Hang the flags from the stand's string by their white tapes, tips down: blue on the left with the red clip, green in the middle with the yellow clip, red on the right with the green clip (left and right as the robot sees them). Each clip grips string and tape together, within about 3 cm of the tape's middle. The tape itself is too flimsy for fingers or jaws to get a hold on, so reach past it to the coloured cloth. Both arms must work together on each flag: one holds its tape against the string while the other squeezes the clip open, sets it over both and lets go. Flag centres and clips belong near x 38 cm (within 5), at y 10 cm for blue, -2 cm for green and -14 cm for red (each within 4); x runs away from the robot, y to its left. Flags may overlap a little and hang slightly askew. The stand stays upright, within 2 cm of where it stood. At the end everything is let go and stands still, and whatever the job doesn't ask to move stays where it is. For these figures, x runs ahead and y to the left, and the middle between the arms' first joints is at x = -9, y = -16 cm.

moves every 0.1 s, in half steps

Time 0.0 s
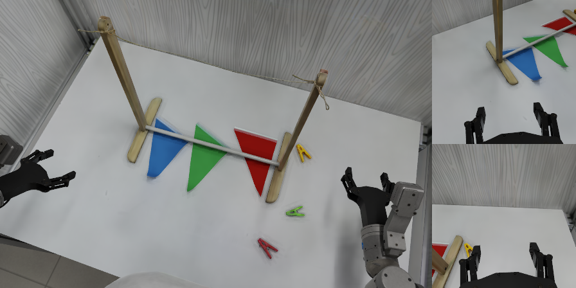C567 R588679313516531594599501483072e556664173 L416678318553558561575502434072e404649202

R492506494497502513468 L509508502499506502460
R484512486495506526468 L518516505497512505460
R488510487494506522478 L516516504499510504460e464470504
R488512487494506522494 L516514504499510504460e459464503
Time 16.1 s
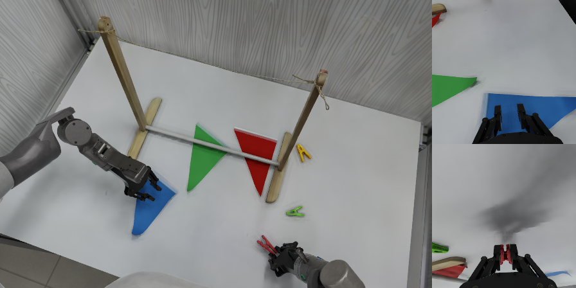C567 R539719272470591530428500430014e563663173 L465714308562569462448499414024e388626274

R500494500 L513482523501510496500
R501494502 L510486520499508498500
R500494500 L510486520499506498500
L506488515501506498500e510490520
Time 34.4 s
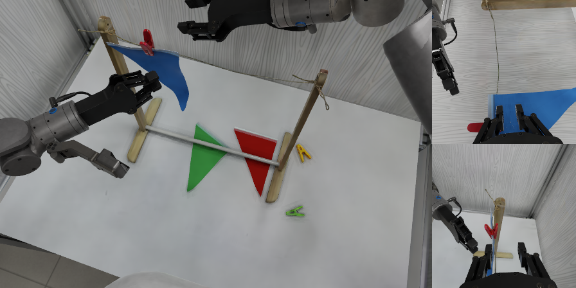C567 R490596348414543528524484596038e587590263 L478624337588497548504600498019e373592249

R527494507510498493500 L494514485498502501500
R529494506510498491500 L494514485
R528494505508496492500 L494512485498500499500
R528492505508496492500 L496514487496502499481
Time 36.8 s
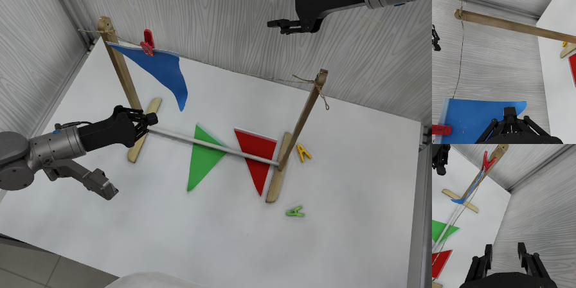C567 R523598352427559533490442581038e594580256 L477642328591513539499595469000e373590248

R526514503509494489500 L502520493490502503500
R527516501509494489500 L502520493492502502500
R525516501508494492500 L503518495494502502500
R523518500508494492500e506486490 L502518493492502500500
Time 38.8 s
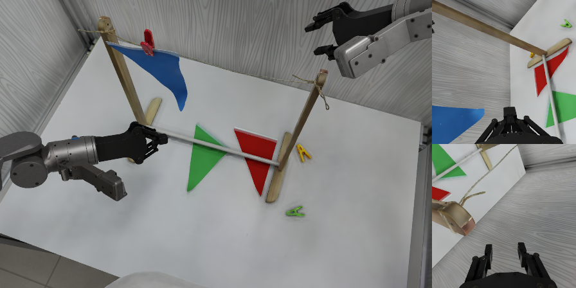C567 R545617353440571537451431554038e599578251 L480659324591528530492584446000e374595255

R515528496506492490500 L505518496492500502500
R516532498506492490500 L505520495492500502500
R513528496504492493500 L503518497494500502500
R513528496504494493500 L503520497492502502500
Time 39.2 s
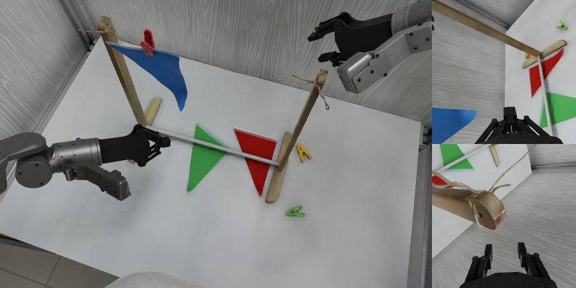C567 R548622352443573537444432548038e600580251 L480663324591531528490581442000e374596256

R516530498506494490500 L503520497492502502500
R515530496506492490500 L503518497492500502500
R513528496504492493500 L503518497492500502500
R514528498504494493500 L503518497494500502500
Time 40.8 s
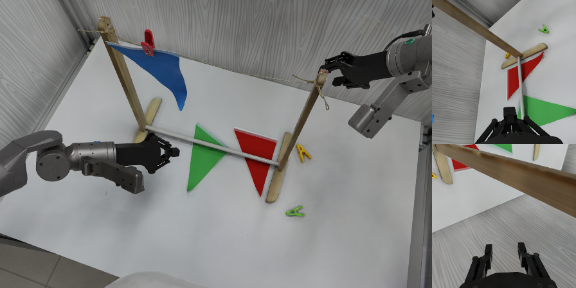C567 R560643351454580538420444523038e604586249 L484676323589540520486568428000e377603263

R509530495504492493500 L504520499492500502500
R507530496504492493500 L504518499492500502500
R507528496504492493500 L503518497493500504500
R507528494502492493500 L504518499495500504500
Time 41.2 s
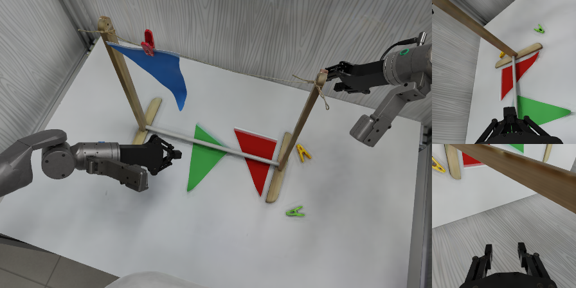C567 R562648351457582539416448517038e605588248 L485680323588543518484564425000e377605265

R509528493502492491500 L506518500494500502500
R509530495504492491500 L506520498492500502500
R507528494504492493500 L504518499492500502500
R507530494502492493500 L504518499492500502500
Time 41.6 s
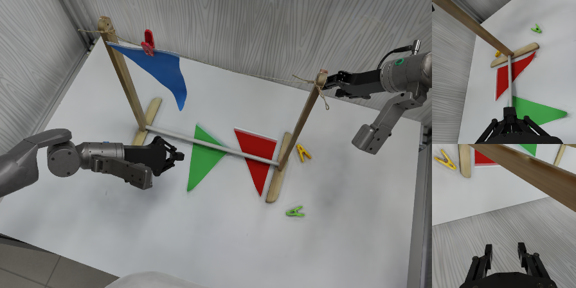C567 R564653350460583539412453511038e605590248 L486683323588545516484561422000e378606266

R507528496504490493500 L504518501493500504500
R505530496504490493500 L504518501493500504500
R505528495502492493500 L504516501e502518501
R505530495502492491500e500496500 L504516501494500502500e502520501
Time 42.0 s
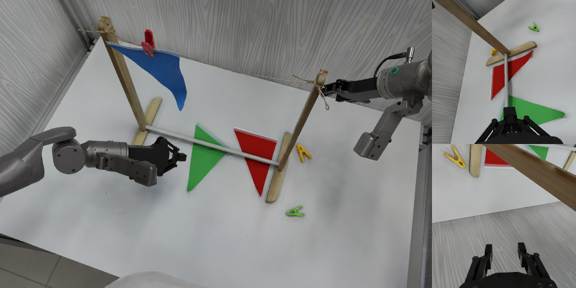C567 R566659350463584539409458503038e606592248 L487686324587548514482557419000e379609268

R507530494504492491500e500494500 L503522497492500502500
R509532493503490489500 L504520499493500504500
R507528494504490491500 L504518501493500504500
R507530494502492493500 L505514503494498502500
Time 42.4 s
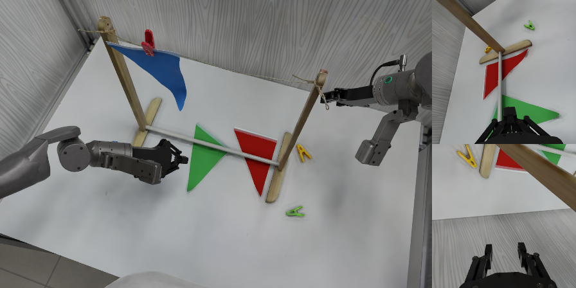C567 R568664349466586539406465496038e606592248 L488690323586550512481552417000e381612269

R504532493502492491500 L505516503494498502500
R507534494502490491500 L504518501493500504500
R504532493502490491500 L504518499493500504500
R505532495502492491500 L505516503492500502500
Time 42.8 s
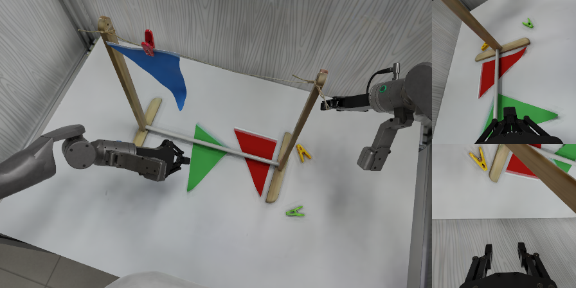C567 R570669348469587539405470490038e606593248 L488693324585552510481548414000e382614271

R502532493502490491500 L504518501492500502500
R504534493502490491500e497496503 L505518503493500504500
R502532491502490491500e497494503 L504518501493500504500
R504530493503490489500 L504516501494498502500
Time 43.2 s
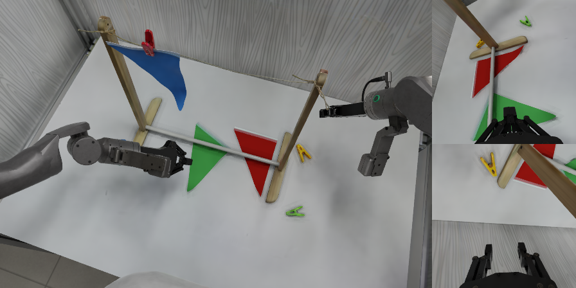C567 R571676347473588539404478483038e605593248 L490696324583555507480543412000e384617273

R505530495503490489500 L504518501495498504500
R502532493502490491500 L504520501493500504500
R502532493502490491500 L504516501492500502500
R502532491500490494500 L503516503493498504500
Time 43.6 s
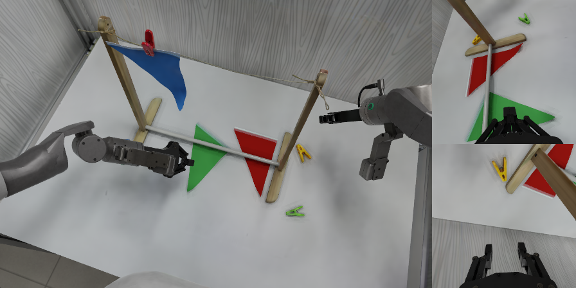C567 R572681347476589539404485475038e605594249 L490700325582557505480538410000e385619274

R499534490500492494500 L503518503493498504500
R502534491500494494500 L505518503493500504500
R500532492500494494500 L503518503493500504500
R500532492500494494500 L505516503493498504500
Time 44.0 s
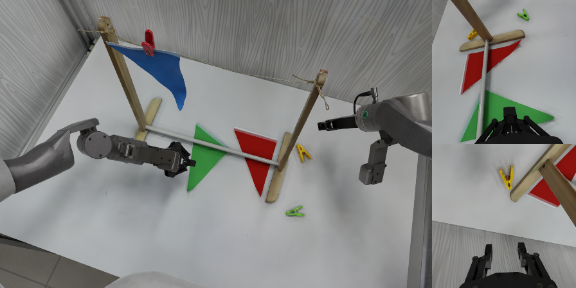C567 R573686346478589539405489472038e605595249 L491703325580559503479533408000e387621276

R499534490500492494500 L505516503493498504500
R499536490500492494500 L505518503493500504500
R497534490500494494500 L503518503493500504500
R497532490499494496500 L504516505491498505500
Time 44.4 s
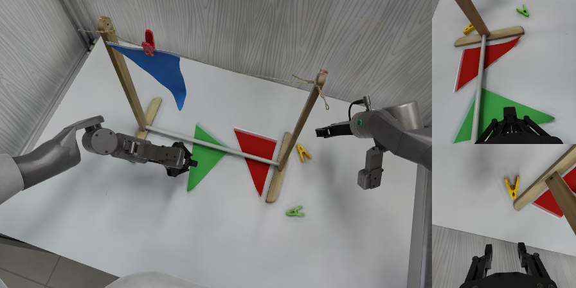C567 R573692345480590539406494467038e604597250 L492706326578562500479527406000e389623278

R497532490499494496500 L504516505491498505500
R502534491501494496500 L504516505493498504500
R500534492500494494500 L502518506493498504500e511518503
R499534488498496494500 L502518506491498505500e511520503
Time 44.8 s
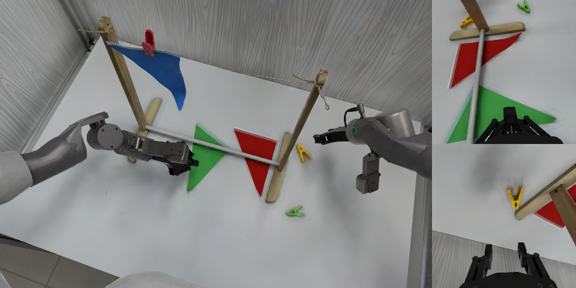C567 R573698343482590539407497463038e604599250 L492710327576564498480520404000e392626280

R497532490501496496500 L502518506491498505500
R499534490501496496500 L504516505493498504500
R499532490499494496500 L504514505493498504500
R498520494 L503508503
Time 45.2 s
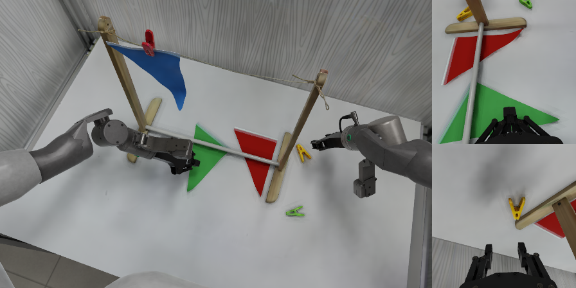C567 R573703342483591539408500460038e603601251 L493712329575566495481515403000e394628281

R496518493 L501510504497500503500
R493520491 L501512504495498504500
R490522488 L501512504493498504500
R491520490 L501510504495500504500
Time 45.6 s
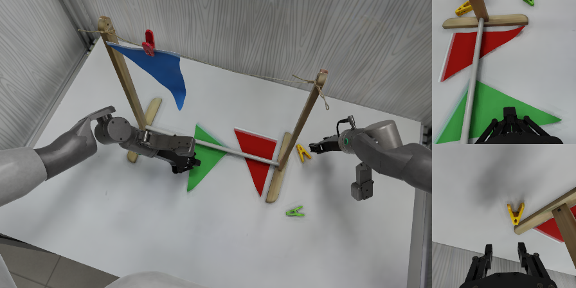C567 R573706341483591539408500460038e603603251 L493714329573568493481511402000e396629282

R492518492 L501510504495500504500
R492518492 L501510504495498504500
R494514493 L501508502
R494514493 L501506502497500503500
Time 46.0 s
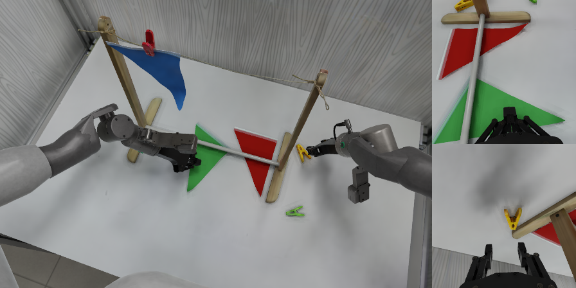C567 R572708340483591539408500460038e603604251 L493716330572569492482507402000e398630283

R494514493 L501506502
R494514493 L501504504497500503500
R494512493 L498506501
R494512493 L501506502498498501500
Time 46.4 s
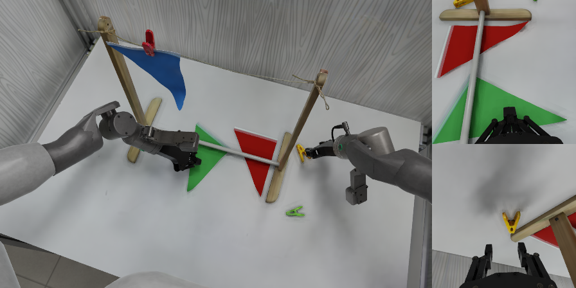C567 R571710340483591539408500460038e602605251 L494717331571570491482505402000e399631284

R494512493 L500506500496498501500
R494512493 L500508500
R494510493 L501506502497500503500
R494512493 L501506502
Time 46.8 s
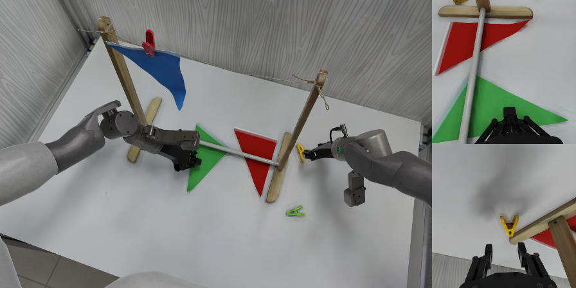C567 R570712339483591539408500460038e602606251 L494718331570571490483503402000e400631285

R496512493 L501504502
R496512493 L500506500497500503500
R496512495 L500506500
R496510495 L501504502
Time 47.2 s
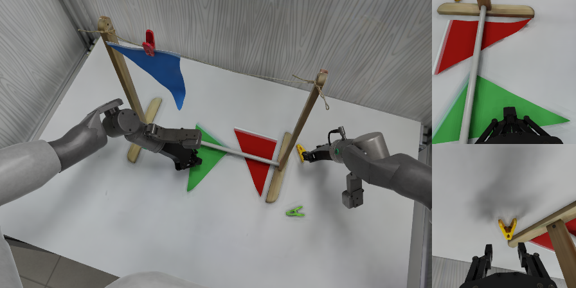C567 R570713338483591539408500460038e602606251 L494719332569572489483501402000e401632286

R497508497 L500504500
R499504498
R499504498
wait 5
R498512499 L502512501
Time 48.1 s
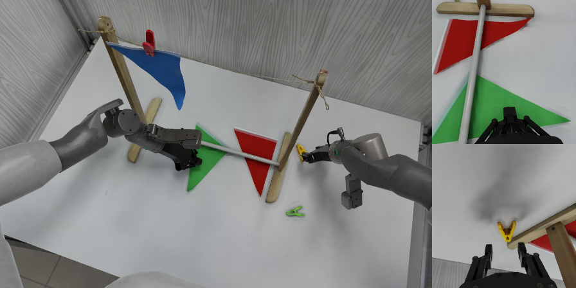C567 R569714338483591539408500460038e602607251 L494719332569572489483501402000e402632286

R496524499500496500500 L507522502
R495528497500494500500 L508528500
R495528497500494500500 L504524499
R495530497 L499518498
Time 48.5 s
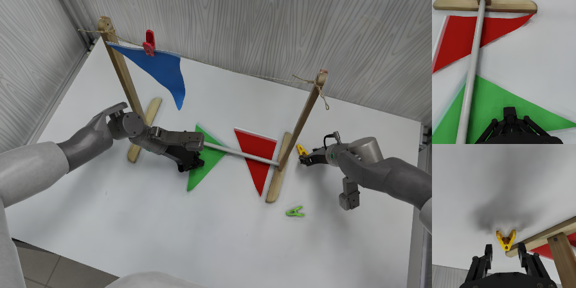C567 R568719338482590539410500457038e600610252 L495723332569571489483501402000e404634286

R495526497498496501500 L499514498
R497522497 L497510488
R500518500 L492506477
R499512498 L486506466
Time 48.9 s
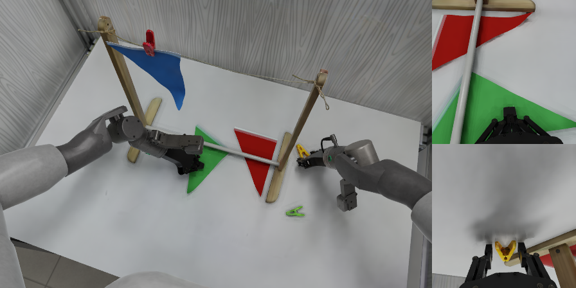C567 R568723338481591538410500456038e598612253 L495724330569571489483502402000e403634285

R499504498 L486506466
L487506468
R500502500500500500492 L487506468
R500502500500500500492 L486506466
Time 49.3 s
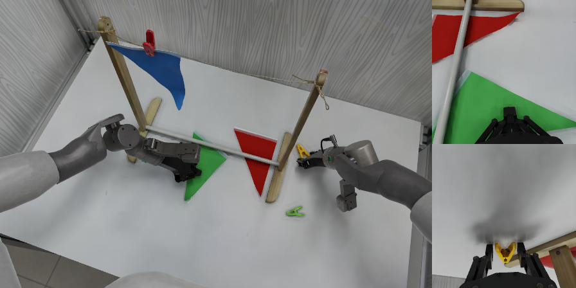C567 R568724338481591538410500456034e598612253 L493724325569571489483502402000e399633283

R499502498500500500494 L489506468
R500502500500500500490 L487506468
R500502500500500500491 L486506466
R500502500500500500494 L487506468e482502480
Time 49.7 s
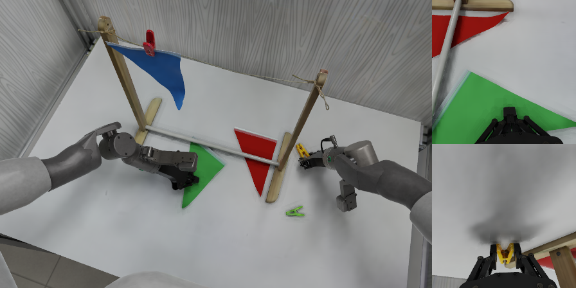C567 R568724338481591538410500456024e598612253 L492724319569571489483502402000e396632280

R498502501500500500487 L486506466e484502480
R500502500500500500488 L486504464
R500502500500500500491 L487506468
L488506470
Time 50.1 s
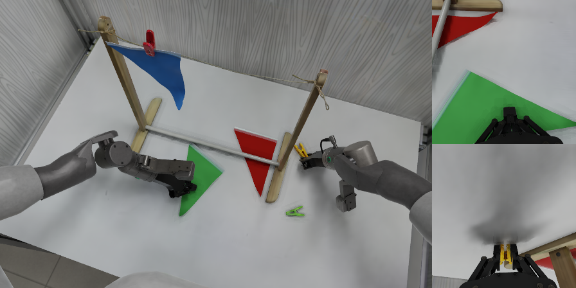C567 R568724338481591538410500456015e598613254 L490724314569571489483502401000e393631278

L487506468
L487506468
R500500500500500500507 L486506466
L486506464
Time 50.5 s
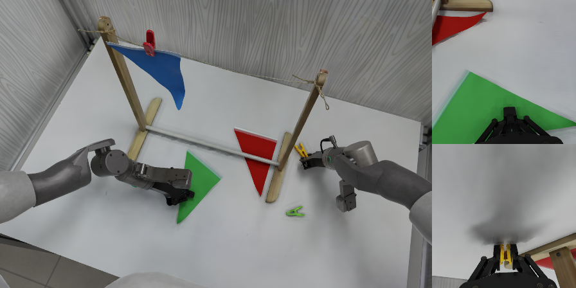C567 R568724338481591538410500456015e598613254 L488724309569571489483502401000e390629275

L486504466
L487504468
L487506468
L487506468
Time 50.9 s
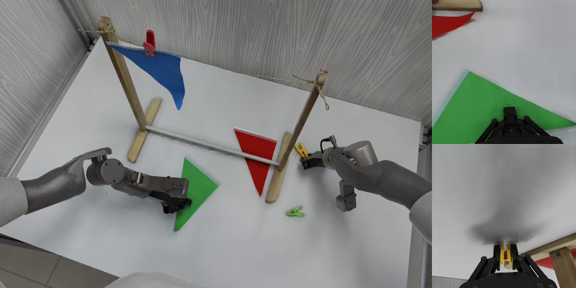C567 R568724338481591538410500456015e598613254 L487724304569571489483502401000e388628274

L486504466
L486504466
L487504468
L487504468
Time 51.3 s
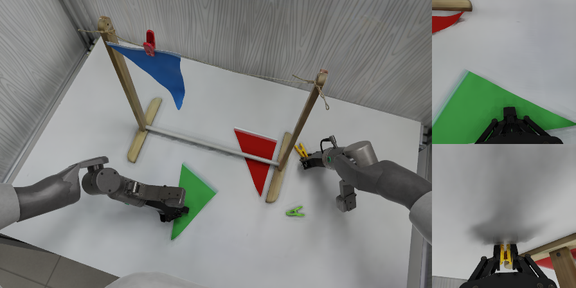C567 R568724338481591538410500456015e598613254 L485724298569571489483502401000e386625271

L486504466
L489504468
L489504468e489498482
L487504468e489496482
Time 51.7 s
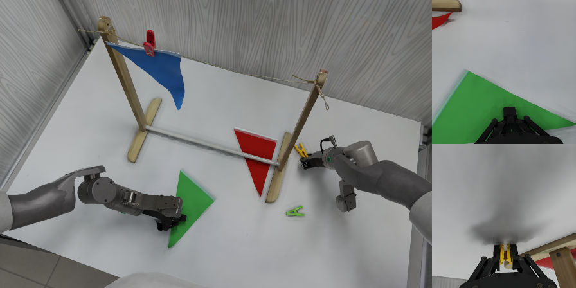C567 R568724338481591538410500456015e598613254 L483724293569571489483502402000e384624269

L488504470
L488504470
L486504466
L486504466
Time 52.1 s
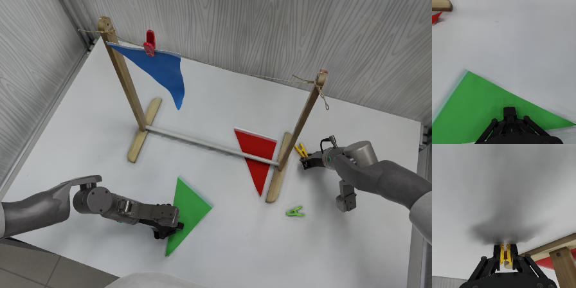C567 R568724338481591538410500456015e598613254 L482724287569571489483502401000e382622267

L487504468
L486504466
L487504468
L487504468
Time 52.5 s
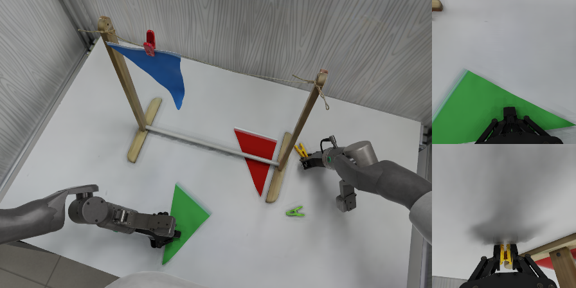C567 R568724338481591538410500456015e598613254 L480724282569571489483502401000e381620266

L486504466
L487504468
L487504468
L486504466
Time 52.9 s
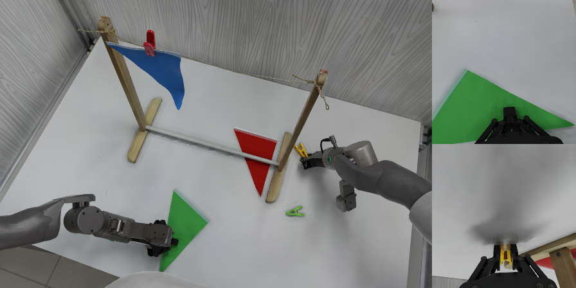C567 R568724338481591538410500456015e598613254 L478724277569571489483502401000e380618265

L486504466
R500494500 L489494476
R500488500 L491484484
R502486501 L499482504498504501525
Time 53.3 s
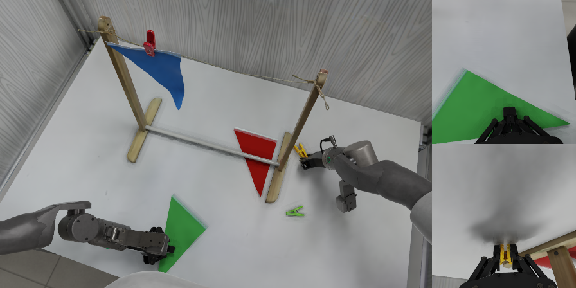C567 R568723337481591537411500455015e598612253 L477723273569572488482501402002e379616264

R503488503 L501484518498510499525
R501492502 L503486532499512498520
R501492502 L503486532501512498505
R501490504 L505486532501512498500
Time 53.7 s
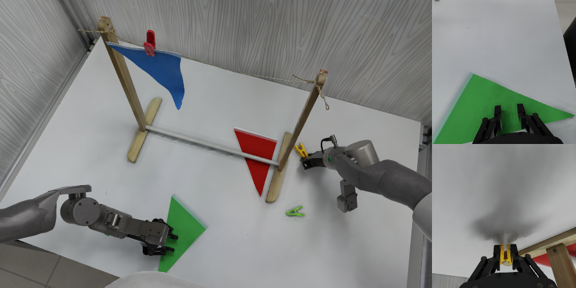C567 R568722337481591537411500455015e599611253 L477720277568570481473500404024e379616265

R501490504 L504488530502512499500
R501490504 L505486532502512499500
R501490504 L505486532499512498500
R501490504 L505486532499512498500
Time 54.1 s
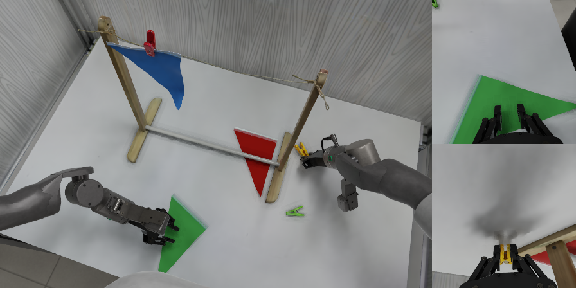C567 R568721337481591537411500455015e599611253 L478717282567570474465499406024e381618267

R501490504 L505486532501512498500
R503492503 L505486532501512498500
R501490504 L502488531501512498500e510522506
R501490502 L502488531501512498500e512524505
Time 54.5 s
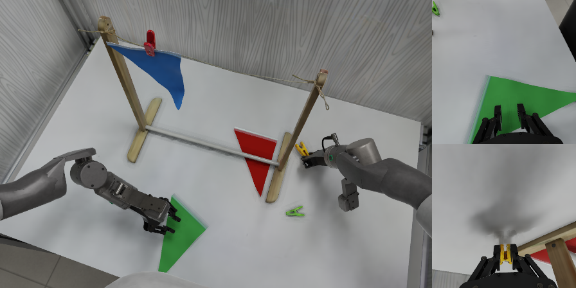C567 R568720337481591537411500455015e599610253 L478715288565569468456500410024e383621269

R501490504 L504488528499512498500
R503492503 L504488530500512500500
R501492504 L505486532502512499500
R501492504 L504488528501512498500
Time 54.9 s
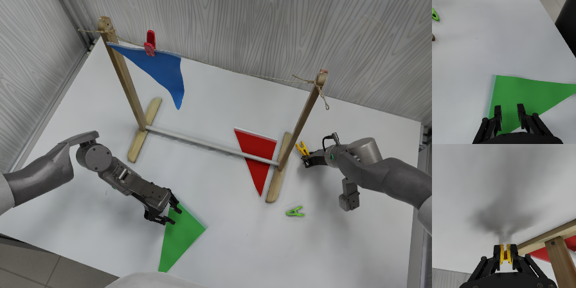C567 R568720337481591537411500455015e600609253 L479712293562568462448500414024e386625271

R501490504 L503490526499510498500
R501492504 L502492522500508500500
R501492504 L503490520502506499500
R501492502 L503490518501506498500
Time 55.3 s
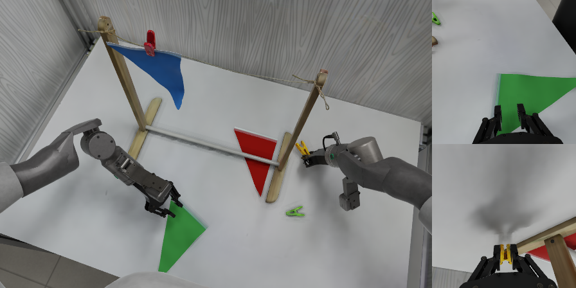C567 R568719337481591537411500455015e600609253 L479711296561568459444500417024e388626274

R501492504 L502492516499508498500
R501494504 L502494516500506500500
R501494504 L504494515500504500500
R501494504 L501494512500504500500
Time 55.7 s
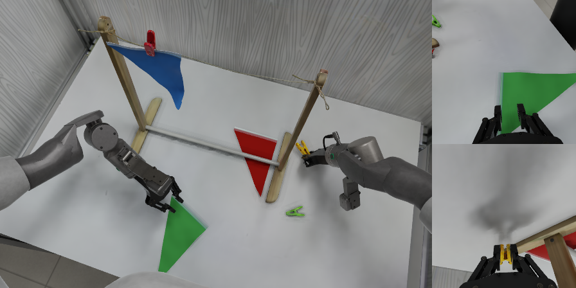C567 R568718337481591537411500455015e600609252 L479710299559567455440500420024e390628276

R501494504 L501494510499504498500
R501494502 L501494510501504498500e507490517
R500496500 L501494510500504500500e507486519
L499496511501504502500
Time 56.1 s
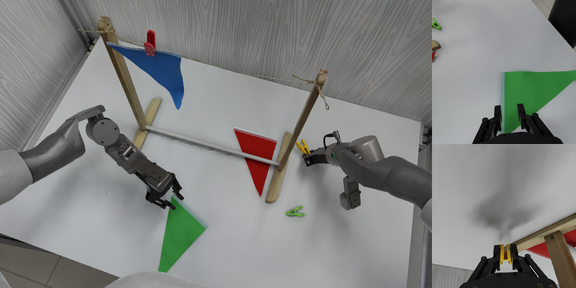C567 R568718337481591538410500456015e600608252 L479709301558567454437500422024e392627279

L501496510500504500500
R500498500 L502496508
L500496508500504500500
R500496500 L502496508
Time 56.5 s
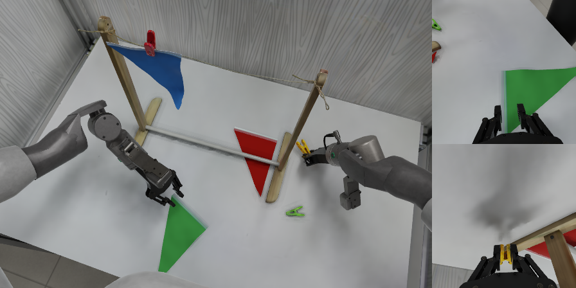C567 R568717337481591538410500456015e600608252 L480708302557567452435500424024e393627280

L503496510499504498500e509488516
L500496508e509486518
L499496511500504500500
L502498506
